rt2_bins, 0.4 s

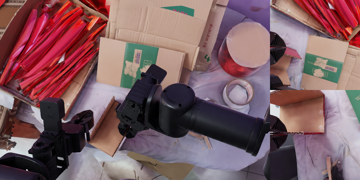R 257 62 73, -33 15 -93, -39 -92 0, 3. L 282 171 123, 58 -26 -77, -4 -96 29, 0. Camera 152 27 1177, 20 2 -98, 12 -99 0

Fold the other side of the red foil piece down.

0 138 126 127 128 127 183 255 120 108 122 128 133 126 255
